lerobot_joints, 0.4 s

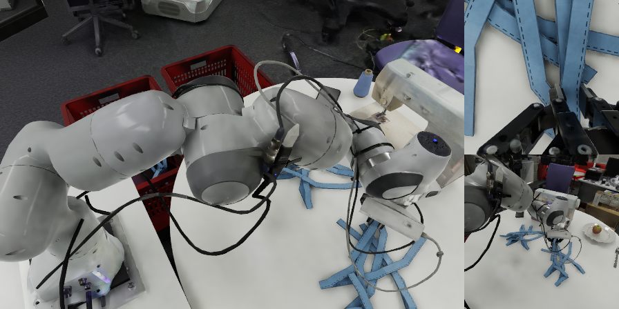R joints -24 61 6 -69 -7 130 -43, 705 -258 22, 0 0 -100, -43 90 0, 20. Camera 144 -432 843, 31 55 -77, 87 -49 0
{"j1.pos": -24.3, "j2.pos": 60.6, "j3.pos": 6.1, "j4.pos": -68.7, "j5.pos": -6.9, "j6.pos": 129.6, "j7.pos": -43.0, "grip.pos": 23}

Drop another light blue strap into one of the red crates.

{"j1.pos": -25.0, "j2.pos": 53.2, "j3.pos": 6.5, "j4.pos": -73.2, "j5.pos": -6.4, "j6.pos": 126.7, "j7.pos": -43.3, "grip.pos": 0}
